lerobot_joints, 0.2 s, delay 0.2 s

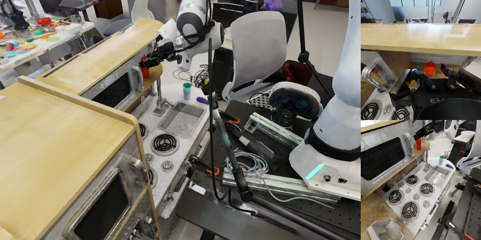R joints -28 29 15 -116 140 151 17, 707 -117 331, 90 15 -41, 17 -99 0, 71. Camera 186 539 769, 34 -64 -69, -88 -47 0
{"j1.pos": -27.5, "j2.pos": 29.1, "j3.pos": 14.8, "j4.pos": -115.6, "j5.pos": 140.4, "j6.pos": 150.6, "j7.pos": 17.4, "grip.pos": 80}

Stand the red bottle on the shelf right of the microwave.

{"j1.pos": -28.0, "j2.pos": 27.6, "j3.pos": 14.8, "j4.pos": -117.8, "j5.pos": 140.4, "j6.pos": 149.8, "j7.pos": 17.3, "grip.pos": 85}
